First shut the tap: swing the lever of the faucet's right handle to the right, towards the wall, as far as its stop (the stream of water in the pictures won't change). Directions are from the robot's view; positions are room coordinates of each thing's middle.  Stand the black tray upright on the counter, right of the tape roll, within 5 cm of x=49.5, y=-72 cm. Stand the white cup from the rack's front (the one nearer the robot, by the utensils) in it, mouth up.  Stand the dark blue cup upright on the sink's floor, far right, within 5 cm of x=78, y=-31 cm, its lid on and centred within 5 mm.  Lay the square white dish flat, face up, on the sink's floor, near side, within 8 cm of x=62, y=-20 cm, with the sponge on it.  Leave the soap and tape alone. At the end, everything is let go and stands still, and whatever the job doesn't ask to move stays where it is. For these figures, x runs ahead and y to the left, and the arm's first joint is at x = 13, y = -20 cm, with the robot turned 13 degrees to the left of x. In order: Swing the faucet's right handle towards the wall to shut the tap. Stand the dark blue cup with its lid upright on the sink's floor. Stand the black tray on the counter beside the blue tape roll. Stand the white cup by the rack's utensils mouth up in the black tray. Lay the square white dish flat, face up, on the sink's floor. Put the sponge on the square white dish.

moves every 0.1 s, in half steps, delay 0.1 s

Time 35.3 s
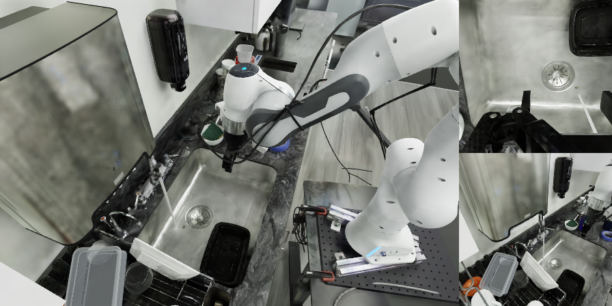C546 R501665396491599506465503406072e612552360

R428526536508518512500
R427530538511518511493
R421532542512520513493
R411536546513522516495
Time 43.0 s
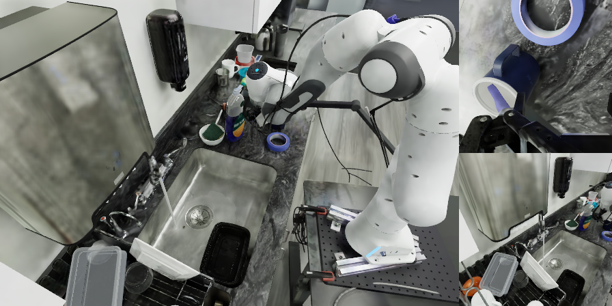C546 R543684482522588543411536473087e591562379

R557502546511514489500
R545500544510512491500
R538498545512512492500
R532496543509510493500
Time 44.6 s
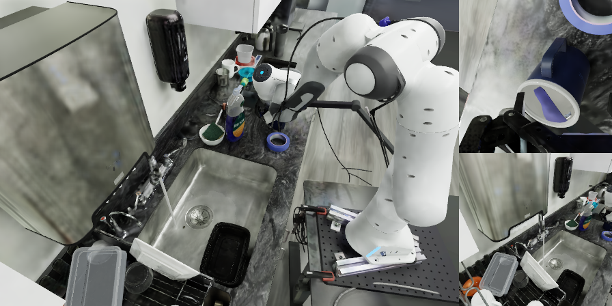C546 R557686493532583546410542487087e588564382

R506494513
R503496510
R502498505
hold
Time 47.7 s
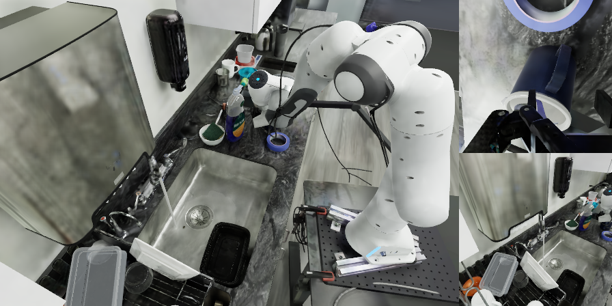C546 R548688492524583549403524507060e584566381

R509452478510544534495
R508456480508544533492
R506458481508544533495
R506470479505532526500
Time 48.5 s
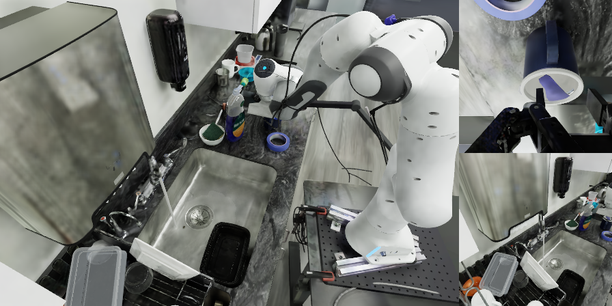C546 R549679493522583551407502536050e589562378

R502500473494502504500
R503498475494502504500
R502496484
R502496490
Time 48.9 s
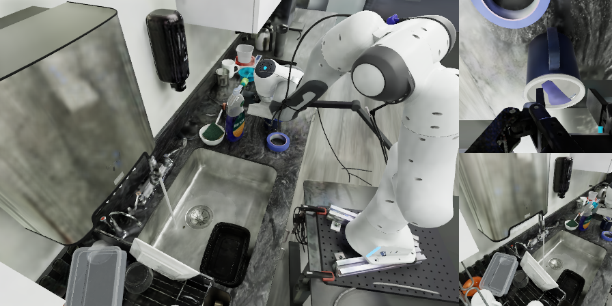C546 R549680490521585549408501538050e590562377

R501498496
hold
hold
R500502504
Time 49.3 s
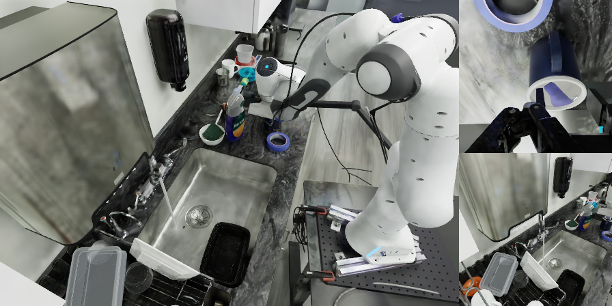C546 R550679489520585548407501538050e591561377

R498502506
R498502506
R498502506
R498502506
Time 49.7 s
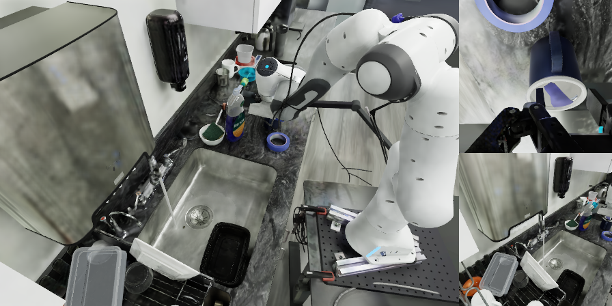C546 R550679489520585548407501537050e591561377

R498500506
R498502506
R498500506
R498500506
R498500506
R498500506
R499500504
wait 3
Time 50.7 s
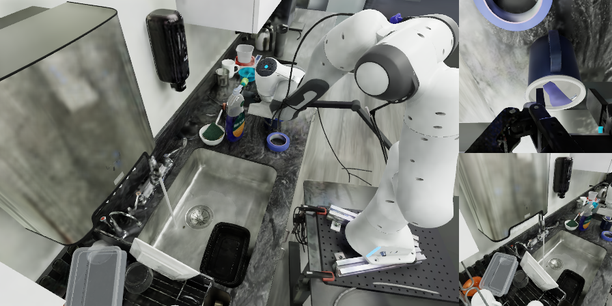C546 R549679490521585548407501537050e590562377

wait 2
R503530499
R505558498
R508586501
R509600504
R509600506
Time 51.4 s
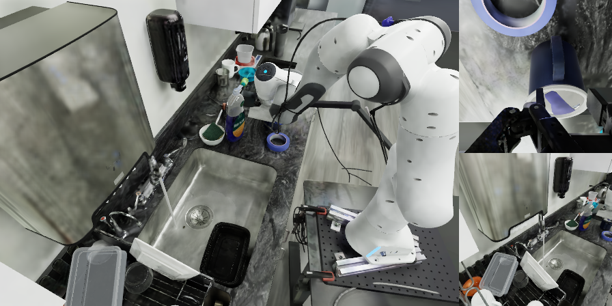C546 R551687490522585548407503537050e586564379

R505578504
R501562507
R499548508
R496538511501500507500
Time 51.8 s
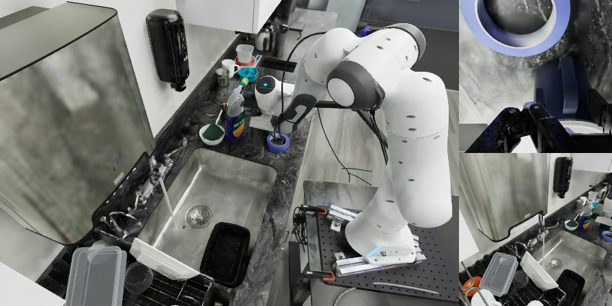C546 R553698491522585548407504537050e579570381

R496534511502500505500
R494528510
R494526509
R494524510500502506500
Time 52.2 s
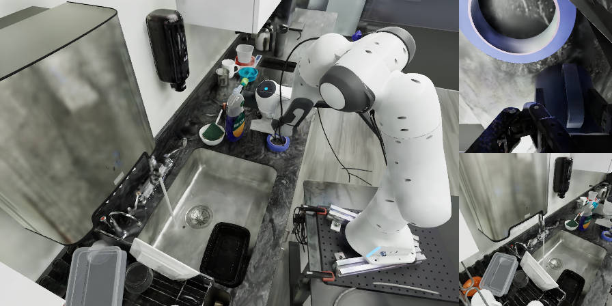C546 R553701492522584549407504536050e576572383

R494524510500502506500
R496524511500502506500
R496520509
R495516507
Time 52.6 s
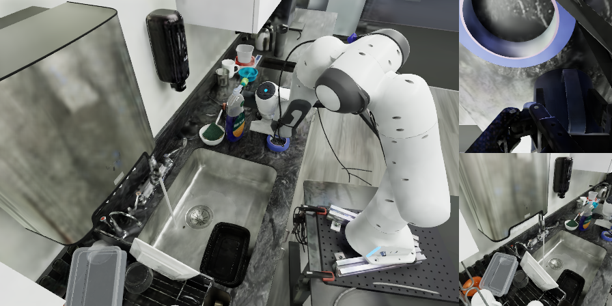C546 R553704494522585549407503537050e575574384

R494512504
R493508501
R493506501
R496504500500500504460
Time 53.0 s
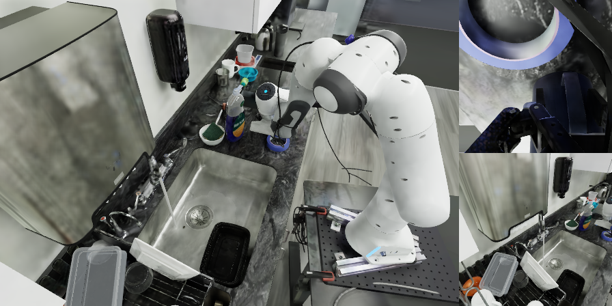C546 R553705494522585549407502537050e574575385

R496504500501500503460
R498502499501500503460
R501502498500500500463
R503500499500500500473
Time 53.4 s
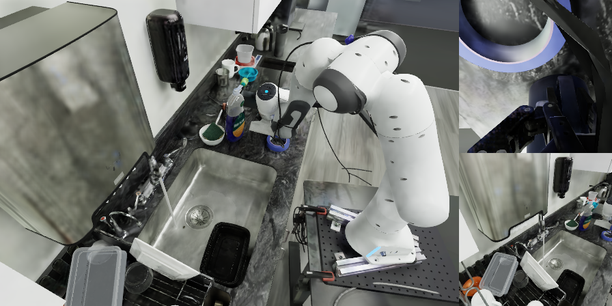C546 R552705494520585549407501537019e575575386

R503500499500500500482
R503498499500500500486
R503498499500500500486
R503498499500500500486
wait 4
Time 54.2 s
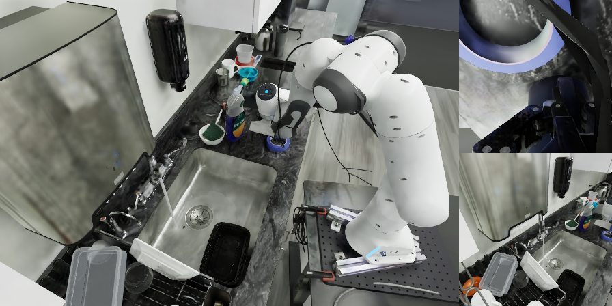C546 R552705494520585549407500537015e575575386

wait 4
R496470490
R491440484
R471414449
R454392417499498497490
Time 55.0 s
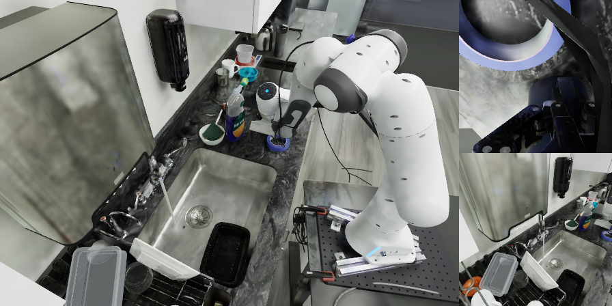C546 R552702494520585549407500537015e577573384

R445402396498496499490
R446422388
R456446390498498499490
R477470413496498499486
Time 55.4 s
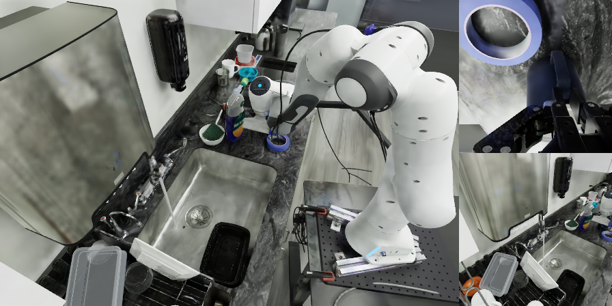C546 R541690481518584550406500535008e583565376

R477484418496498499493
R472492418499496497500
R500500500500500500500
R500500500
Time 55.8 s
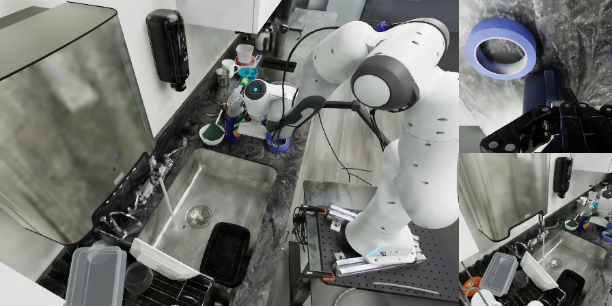C546 R536689471517585550405500532000e586562372

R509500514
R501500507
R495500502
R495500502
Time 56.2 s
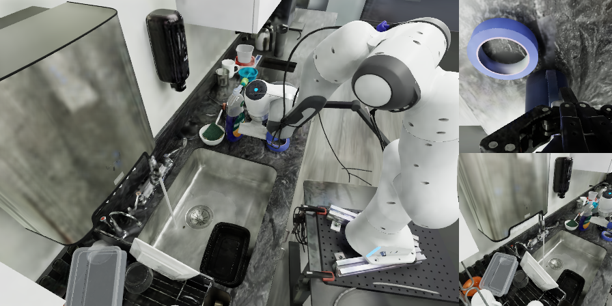C546 R538688473518585550406500534000e586562372

R495502502
R501488518503498499524
R509474532503500497524
R521454556509500495540
R530440570512502492538
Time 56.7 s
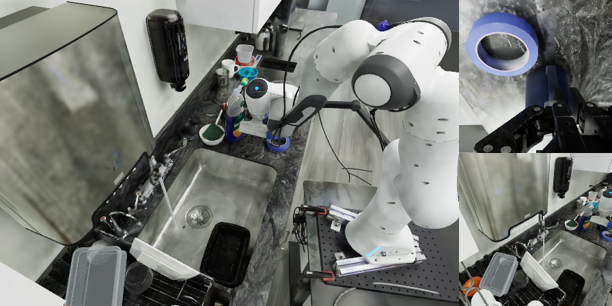C546 R539686476518584551406499535021e587562372

R523450555510500491529
R515466532506500491520
R506482511503498493511
R502490501500498494500
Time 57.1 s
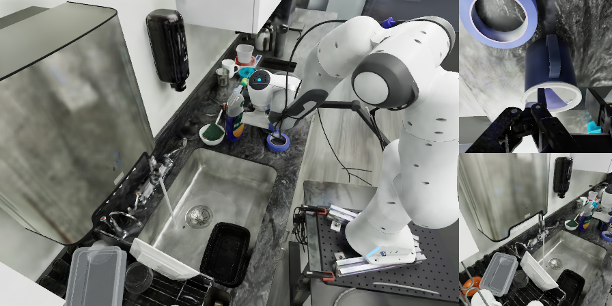C546 R542681483519582554407498536051e587562372

R503492499500498494500
R503492499500498494500
R503492499
R501494498
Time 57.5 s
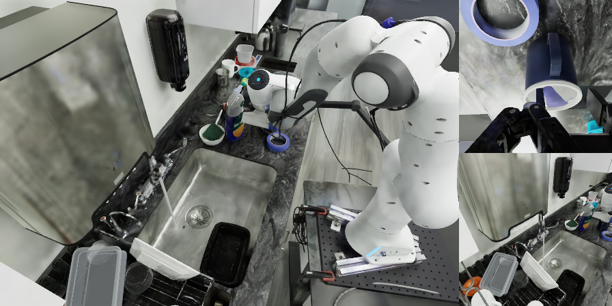C546 R542681483521581554406500535050e587562372

R501496498
hold
hold
hold
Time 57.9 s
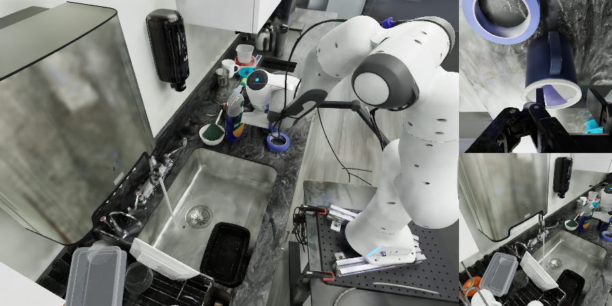C546 R542680483521581555406501535050e587562372

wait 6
R504530501
R507560505
R508588512500502500500
R507602520
R505604526
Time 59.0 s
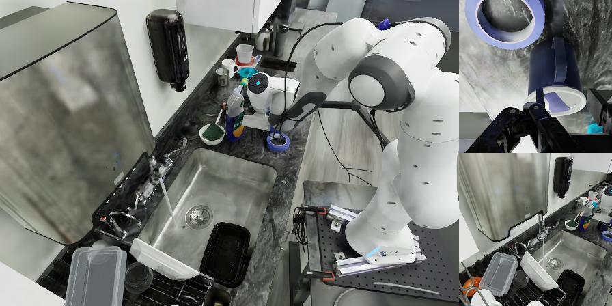C546 R544686483522581554406503534050e584564373

R501588524501506503500
R496576526502506505500
R493562529502504505500
R490554530501504507500
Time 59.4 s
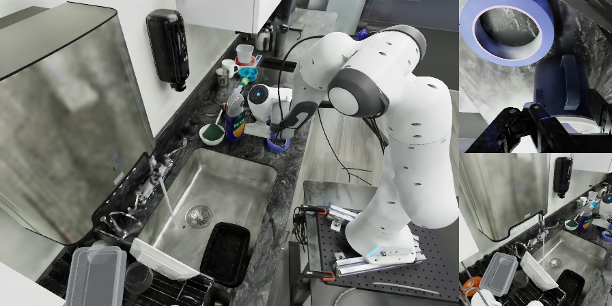C546 R546696485523581554406504534050e576569375

R491550529501504507500
R490544526501504507500
R490540524501504507500
R491540522500504506500
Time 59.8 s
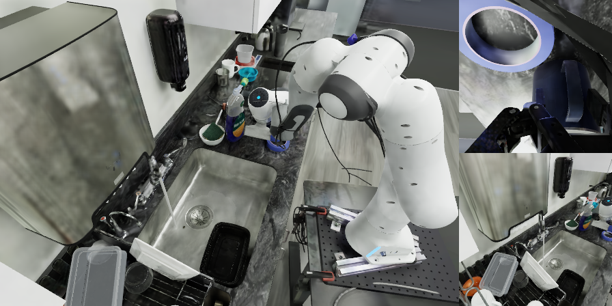C546 R546699487523581555406503534050e573572376

R491540522500504506500
R493540523500504506500
R491538522500504506500
R491534518500504506500
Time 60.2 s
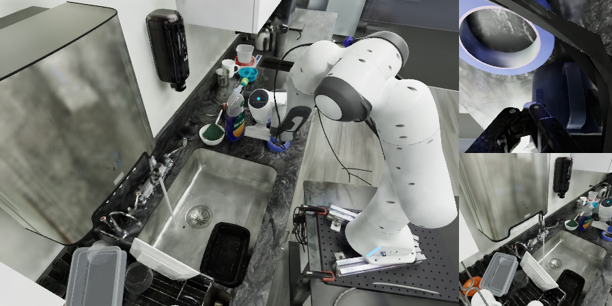C546 R547701488523581555406503535050e572573378

R490530515500504504500
R488526513500504504500
R490526513500504506500
R491524512500504506460
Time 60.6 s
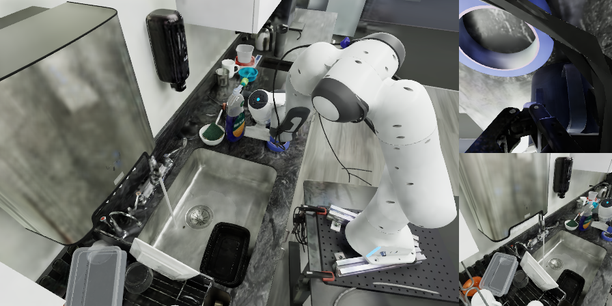C546 R547702489523581554406503535050e571575379

R492522510500502504460
R496516509501502503460
R498510506501500503463
R499502504502500501473
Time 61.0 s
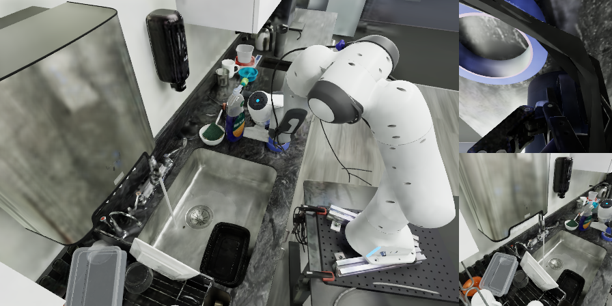C546 R546705490522581554407501536019e570576380

R499498502500500500482
R501496498500500500485
R501496498500500500485
R501496498500500500485
R501496498
R501496498
R501496498
R501496498
R501496498
R501496498
R501496498
R501496498
R501496498
R501496498
R501496498
R501496498
R501496498
R501496498
R501496498
R501496498
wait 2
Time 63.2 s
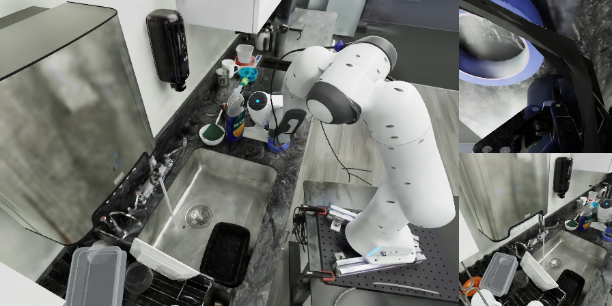C546 R545705490522581555407501536015e569577380

hold
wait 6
R500482500
R499464497
R497448497
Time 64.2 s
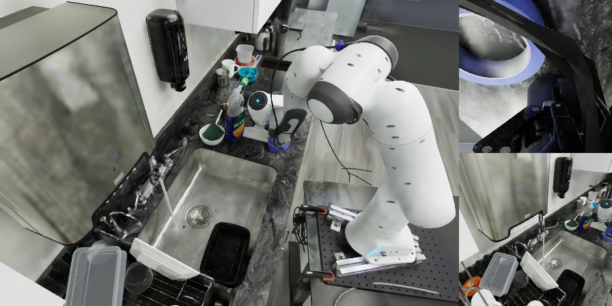C546 R546704490522581555407501537015e570576379

R499438493
R500452494
R502470494
R502488494
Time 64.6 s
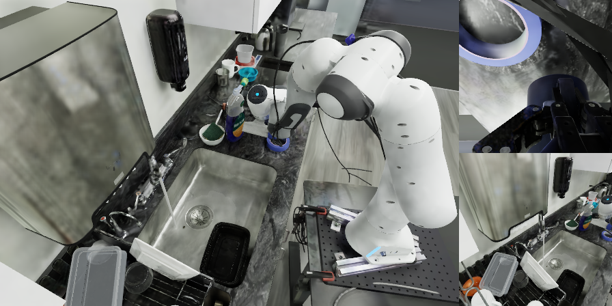C546 R545696490522581555407500537015e574572378

R501498496
hold
hold
hold
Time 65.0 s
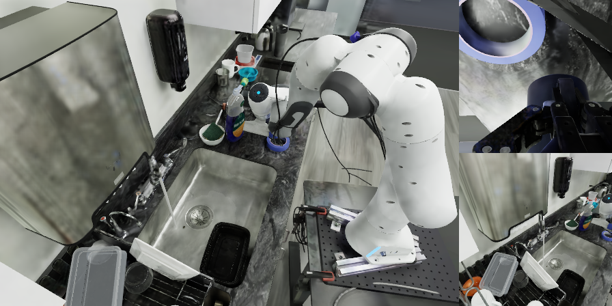C546 R546696489522581554407501536015e575571377

R497500503
R499500504
R499500504
R498472495
R498444488
R498432462
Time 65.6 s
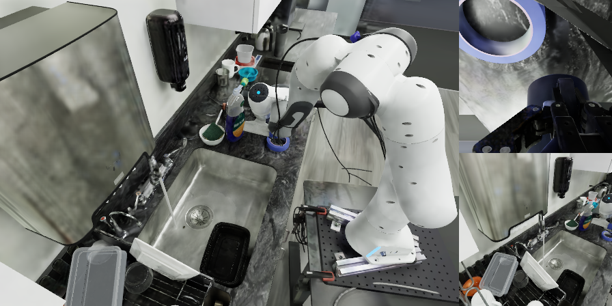C546 R545694489522581555407501536015e577569376

R498430435499498502490
R498442419
R490464406
R480482399496500505490
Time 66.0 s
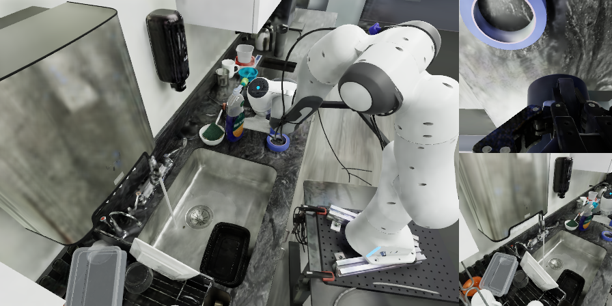C546 R544685481522580556406502534015e583564371

R470492398
R477496422
R468498429
R460502434501502503490
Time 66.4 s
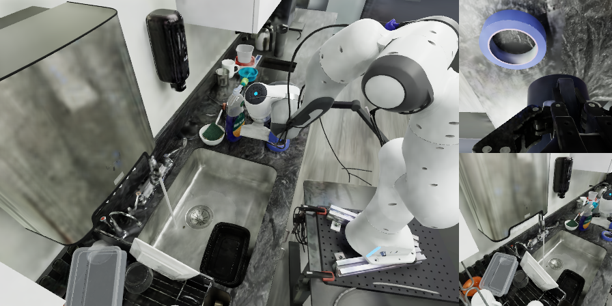C546 R539684468521581555405502532015e589560367

R448504430501500503490
R456504444
R451506439501500503490
R450508437501500503490
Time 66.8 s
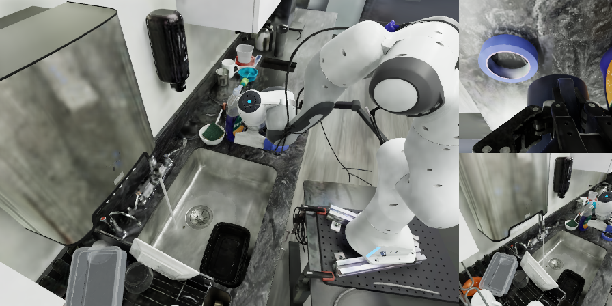C546 R532685459519581555405503530015e589559364

R445512428501500503490
R453510440
R452512438500500504490
R450514437500500504490
